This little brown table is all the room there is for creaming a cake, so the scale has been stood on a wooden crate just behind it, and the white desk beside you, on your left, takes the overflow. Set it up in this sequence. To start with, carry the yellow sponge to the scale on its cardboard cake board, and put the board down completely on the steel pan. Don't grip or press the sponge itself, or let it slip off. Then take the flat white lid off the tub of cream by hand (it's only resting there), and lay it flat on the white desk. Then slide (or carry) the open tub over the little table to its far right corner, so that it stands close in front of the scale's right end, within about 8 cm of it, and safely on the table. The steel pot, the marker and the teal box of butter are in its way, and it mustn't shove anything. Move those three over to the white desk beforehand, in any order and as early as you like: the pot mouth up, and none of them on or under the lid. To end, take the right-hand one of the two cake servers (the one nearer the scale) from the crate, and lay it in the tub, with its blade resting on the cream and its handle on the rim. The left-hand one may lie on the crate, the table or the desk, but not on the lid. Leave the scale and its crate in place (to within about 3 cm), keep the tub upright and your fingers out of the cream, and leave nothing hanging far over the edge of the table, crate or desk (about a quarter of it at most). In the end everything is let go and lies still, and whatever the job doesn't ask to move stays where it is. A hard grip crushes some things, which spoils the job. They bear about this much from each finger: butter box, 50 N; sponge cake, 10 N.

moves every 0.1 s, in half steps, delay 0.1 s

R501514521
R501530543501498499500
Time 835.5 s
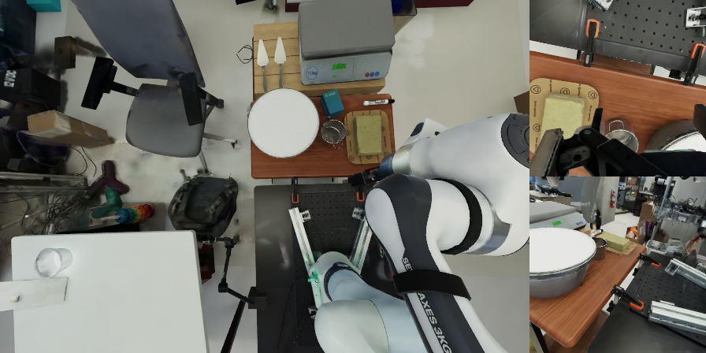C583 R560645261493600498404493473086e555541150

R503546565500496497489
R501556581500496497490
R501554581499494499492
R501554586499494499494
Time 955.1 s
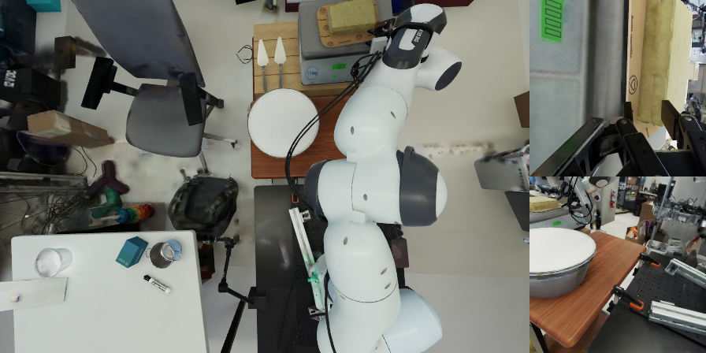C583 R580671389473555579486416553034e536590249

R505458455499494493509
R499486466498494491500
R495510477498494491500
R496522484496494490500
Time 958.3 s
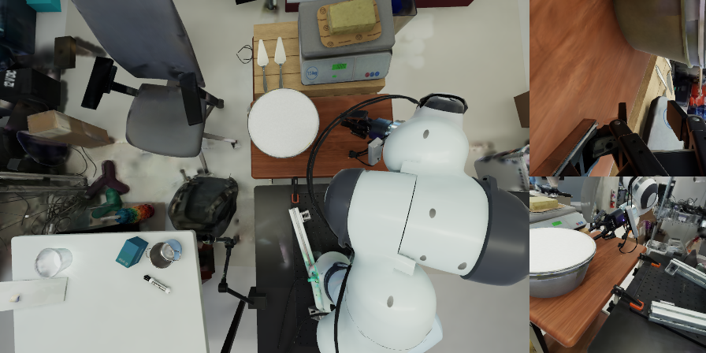C583 R553691313421542544465410525044e542571240

R413424371527482532500e533446456
R443432411520490525500e527456464
R469446452513496518500e524466473
R488456478509500510500
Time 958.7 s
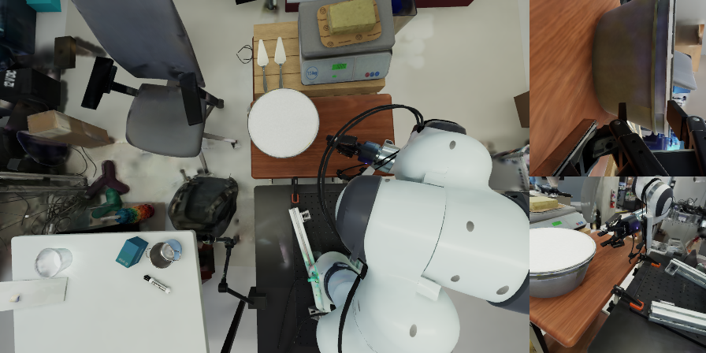C583 R541686297413528540475404514044e544566236

R499464490507500507500
R503468494505500506500
R504472496504500507500
R504474496503500506500
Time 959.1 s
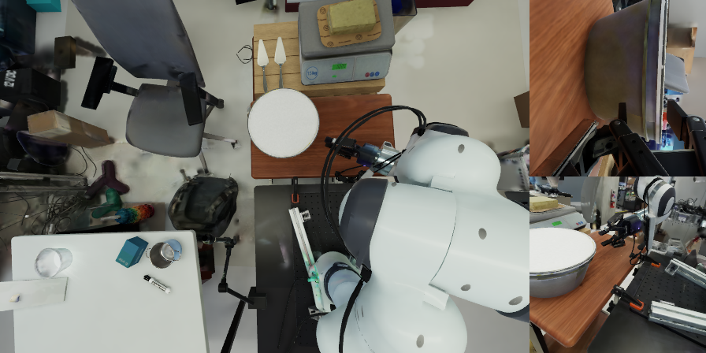C583 R541684296412527540476404512044e545565235

R504478496503502506500
R504484496
R500492497
hold
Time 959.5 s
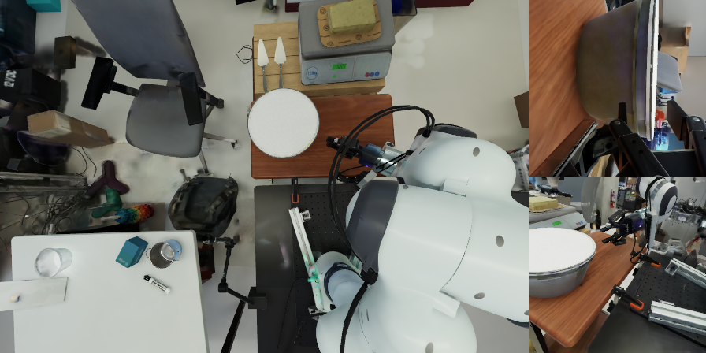C583 R542681296412524542479403511044e547563234

hold
R499504501
R500504500
R501504501
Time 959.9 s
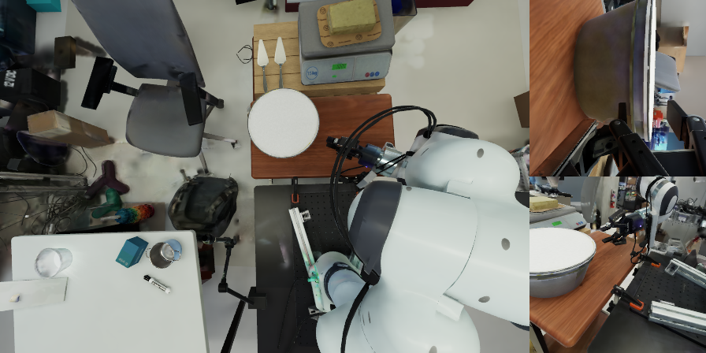C583 R541681295412524541479403511044e546563234

R501504501
R501504501
R501504501
R501504501
R501504501
R480508511499500496500
R460512521496500493500
R434518531496500490500
R415520543495502488500
R423514544493504490500
R445516535493504493500
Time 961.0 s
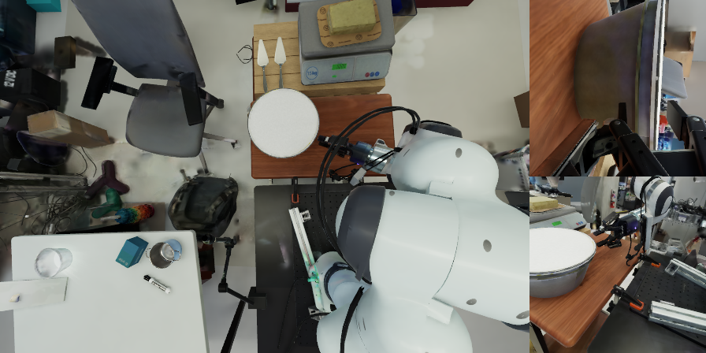C583 R531684298412528538474404511044e542563233

R471518527496506496500
R493520522497508497500
R505524520496510498500
R514522515497508500500
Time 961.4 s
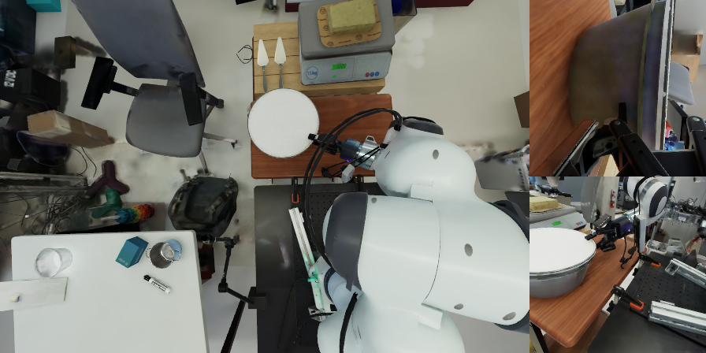C583 R526686300413530538472405512044e539563233

R518520511497508500500
R524518508497506500500
R527518505499506501500
R530518503
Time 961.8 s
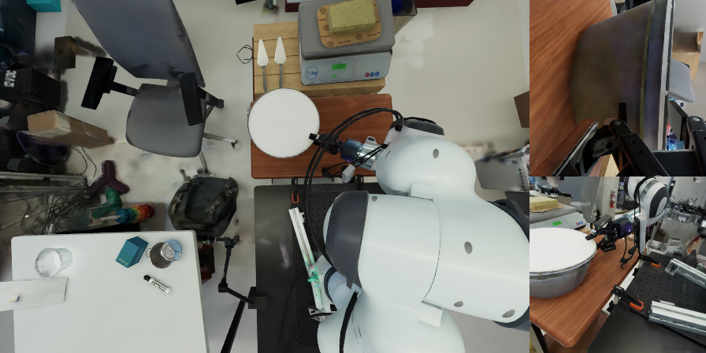C583 R528686300413530539473405512044e540563233

R530518500
R528516498
R527512497500502500500
R516500499500502503491
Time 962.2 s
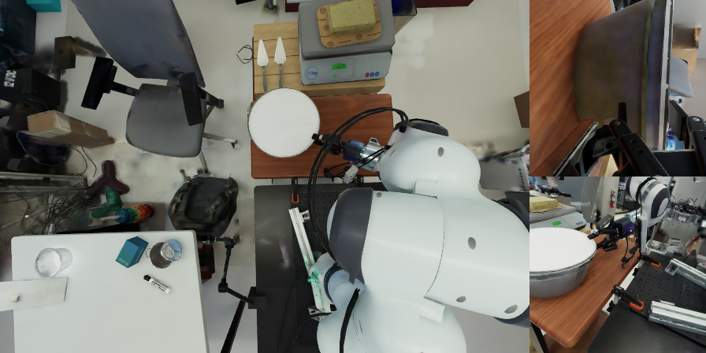C583 R530686300413529541474404512044e541563234

R507488502501500504491
R498478504503500506488
R494474505501500504495
R491468508501500504494
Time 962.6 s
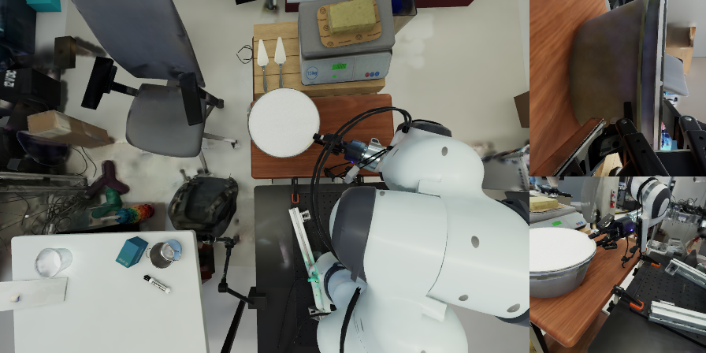C583 R530684300412526541477403511029e542563234

R490466507
R491462505
R491460502498500504500
R492460500498500507500
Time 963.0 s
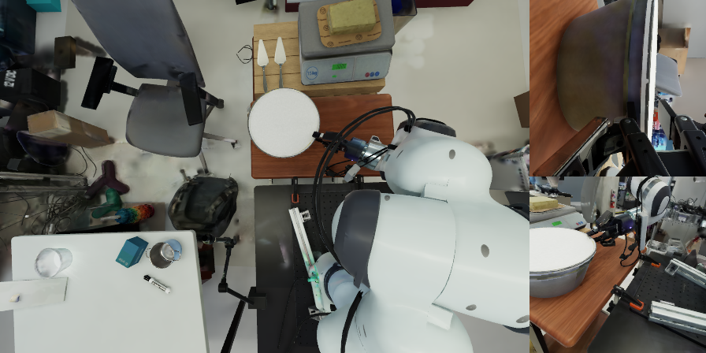C583 R529680301412524541478403509028e542562232

R492458500500502508500
R486460502504502516500
R480460505506500521500
R479462506506500521500
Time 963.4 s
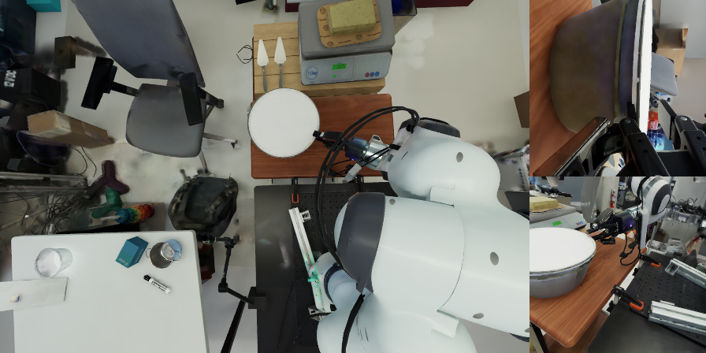C583 R529679301412522541480402509028e543561232

R476466509505500517500
R475470512505500514500
R477476513504502510500
R478480515502502509500
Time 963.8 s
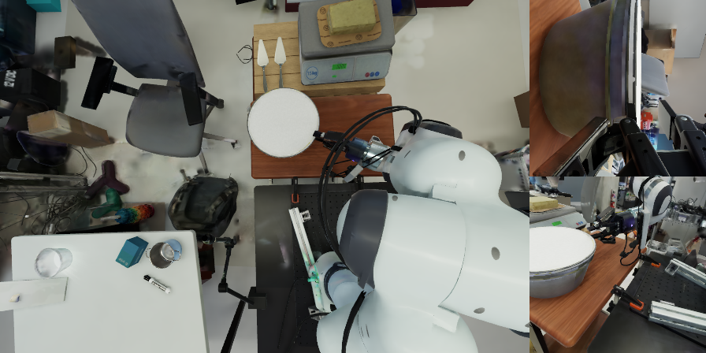C583 R529676301410517541485401507028e543562232

R481484515503502506500
R489488515501504504472
R494490514501504504472
R495492513500504503475
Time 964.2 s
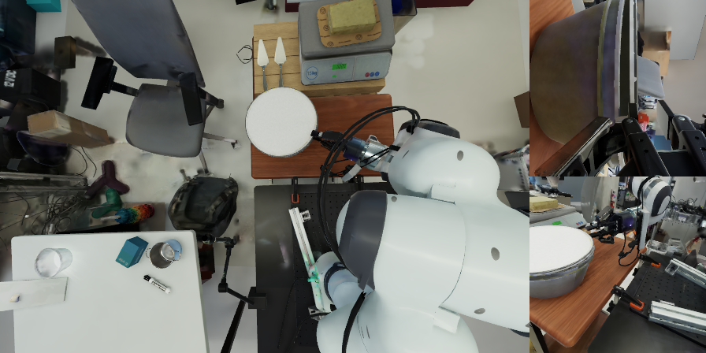C583 R526675301410515541487401506015e543562232

R500494508500502503485
R500496506499502501495
R500496503
R500496503
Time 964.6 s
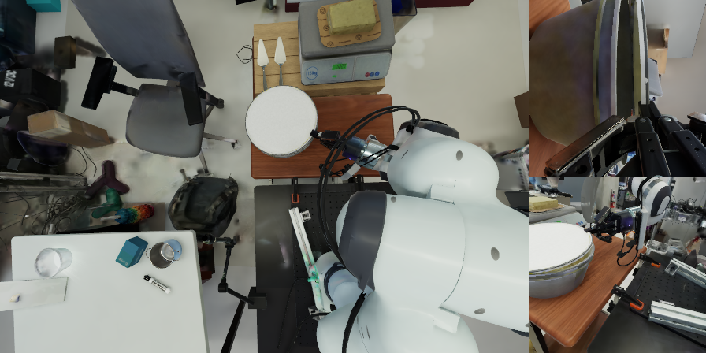C583 R526675302410514542487401506004e543562232

R500496503
R500496503
hold
hold
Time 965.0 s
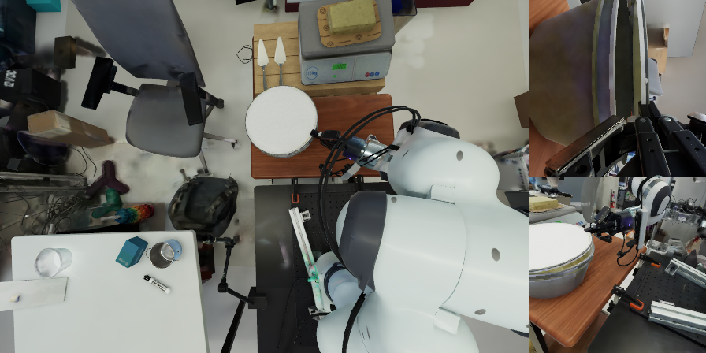C583 R526674302410514542488401507004e543561232

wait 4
R500490500501500501496
R500478500
R500466500504500504496
R499458499503500506496
R499456493503498506496
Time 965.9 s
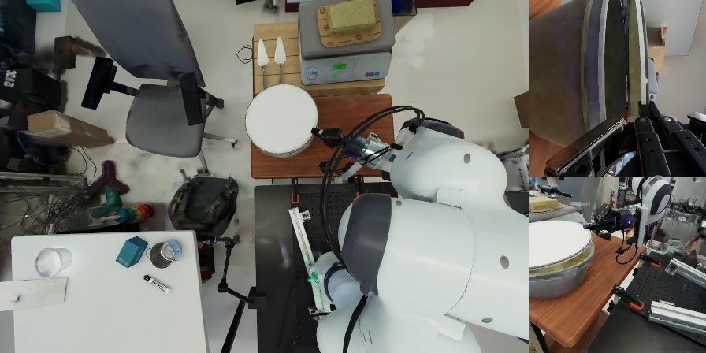C583 R526670304410512543489401505004e544560230

R500458489503498506496
R502472482
R504488478
R504498478
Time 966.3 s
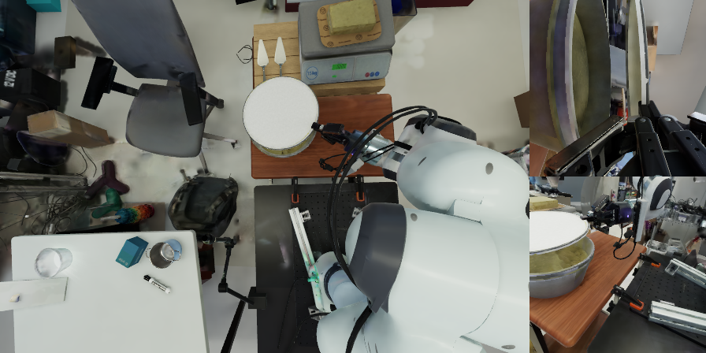C583 R526665305410509544492400503004e545557228

R502504476
R504506478
R504506478
R504506480
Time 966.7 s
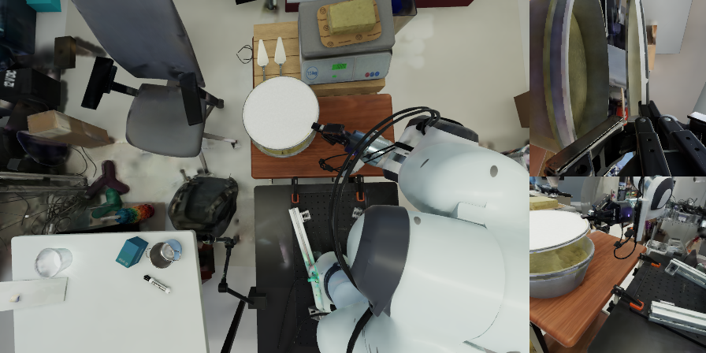C583 R526665304410509544492400504004e545557227

R502504485
R502502490
R500502494
hold
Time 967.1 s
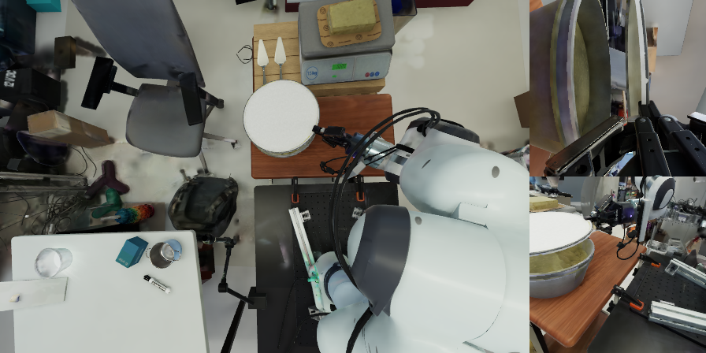C583 R526665302410509542492400505004e545557227

hold
hold
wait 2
R497486500
R493470498
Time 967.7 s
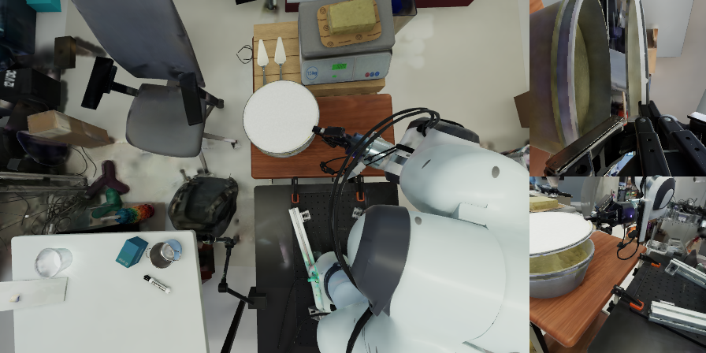C583 R526665302410509542492400504004e545556226

R472446490501496501496
R453428484500494503496
R430410475497492503496
R416398468496490501496
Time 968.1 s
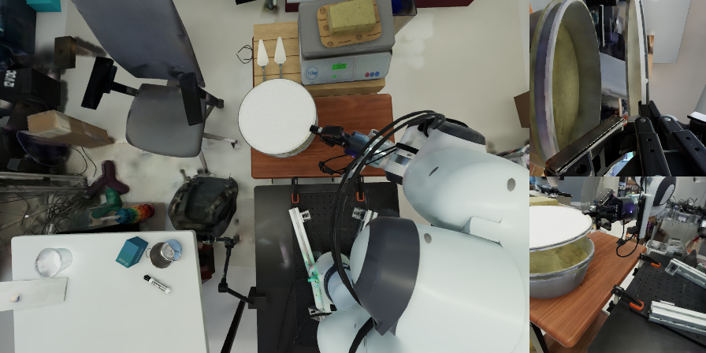C583 R521658300408507538493400502004e546552220

R409386464496490501496
R410380461496490501496
R413378458496490501496
R414378457496490501496
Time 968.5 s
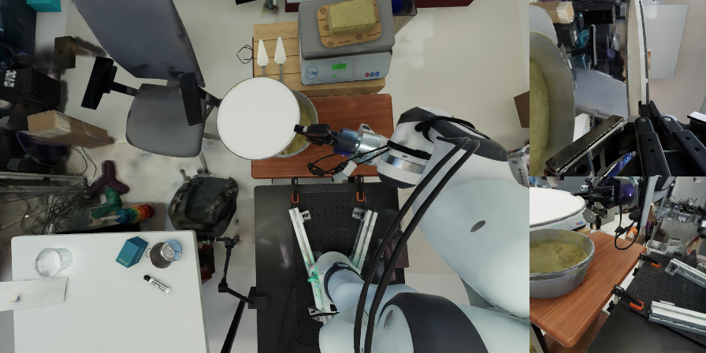C583 R506643296405507530493400501004e549544205

R411380457497490503496
R408384454497490503496
R407390450496490501496
R406396445496488501496
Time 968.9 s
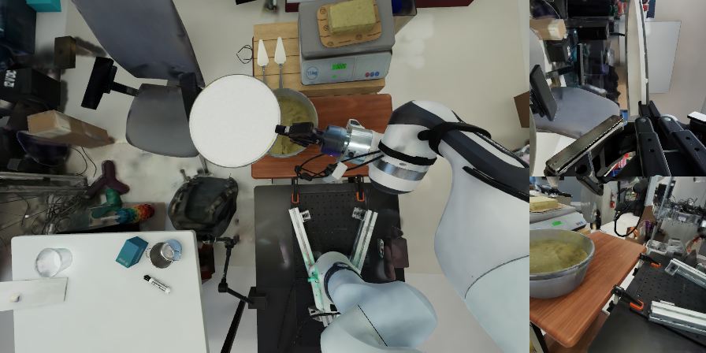C583 R492626289403506523494400500004e557539188

R405402438497488500496
R405410432497488500496
R415426434496490498496
R425438436496492498496
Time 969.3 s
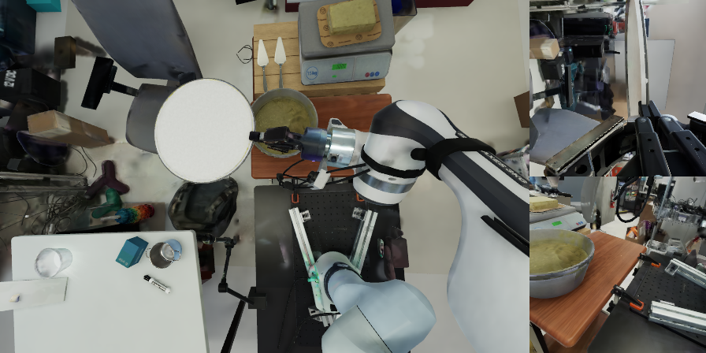C583 R477613280401505514495400499004e563538177

R434448444494494500496
R439454445494496500496
R439460445494496500496
R437462447494498500496
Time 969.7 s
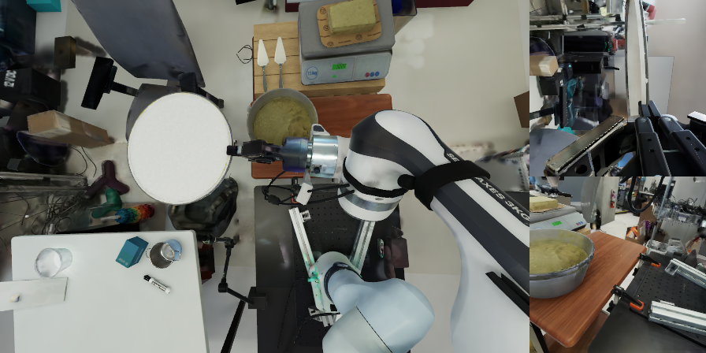C583 R467607270400506507494400498004e567539170

R434464444494498503496
R434468441494498503496
R436470439494498503496
R437476438494500500496
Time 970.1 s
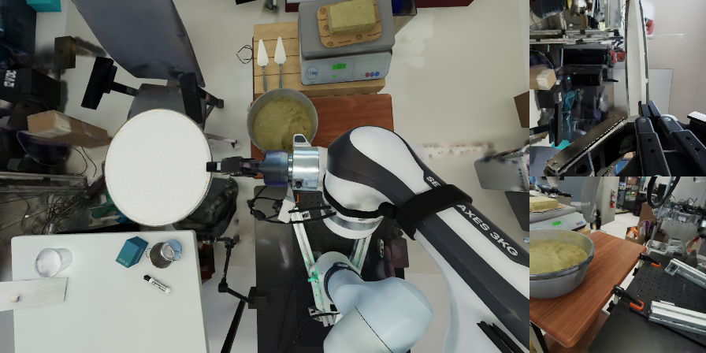C583 R457603260400505501494400498004e569540166

R439478437494500500496
R440482435494500500496
R440484432493498501496
R440488432493498501496
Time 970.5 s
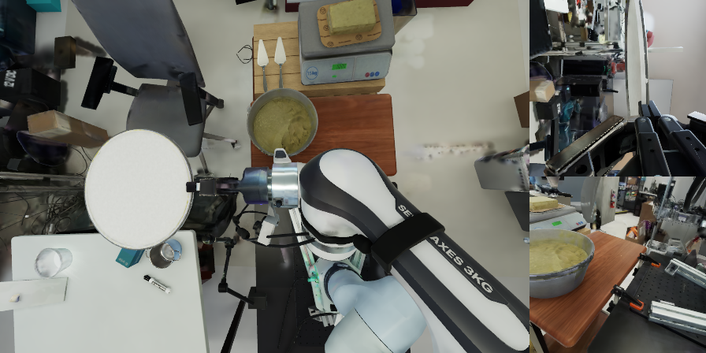C583 R448601249400506496494400497004e571541164

R442490434493498501496
R442492434494500500496
R440492432494500500496
R442492431496500501496
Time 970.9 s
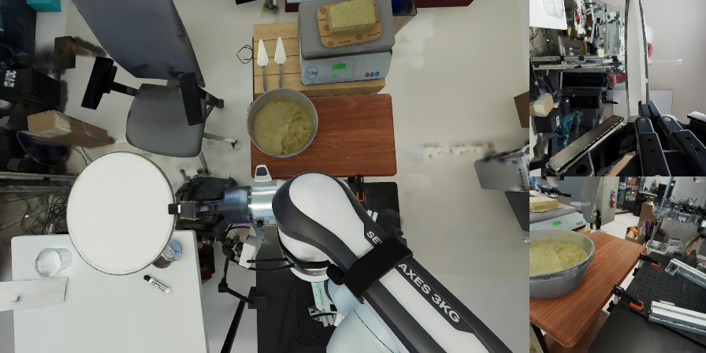C583 R439600237401506492494400499004e571541163

R442494431497498500496
R442494431497498500496
R442496434497498500496
R439494434499498501496
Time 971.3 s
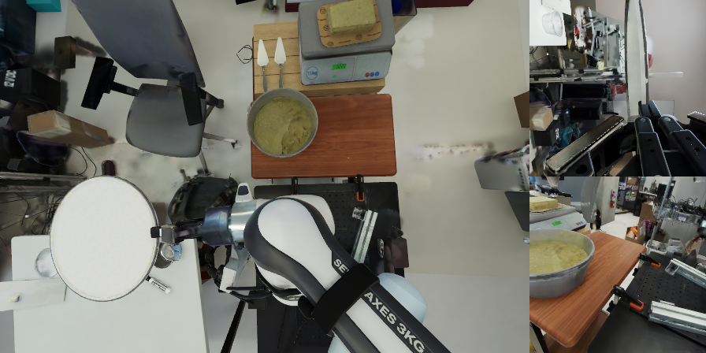C583 R430600225401505487495400499004e571541162

R436496434500498500496
R435496435499498499496
R430496436499498499496
R426496438497498500496
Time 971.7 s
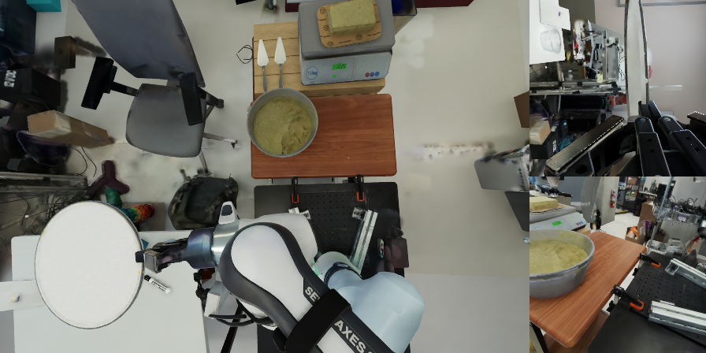C583 R423599212402505482495400498004e570541163

R423498440497498500496
R420500440497498497496
R419502439497498497496
R419502439497498497496
